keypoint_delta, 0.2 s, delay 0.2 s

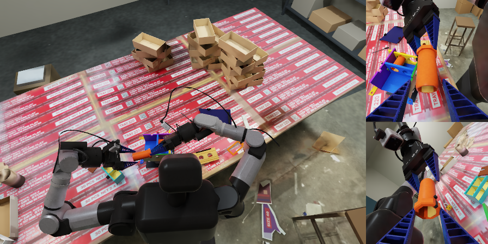R -176 927 439, -90 7 -44, -25 73 63, 44. L -252 922 416, 84 48 25, 30 -3 -95, 57. Camera 1220, -2 83 55, 100 3 0

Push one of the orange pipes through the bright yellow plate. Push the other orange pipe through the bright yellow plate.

R502508500486533530508467477 L473485492502500495499500504
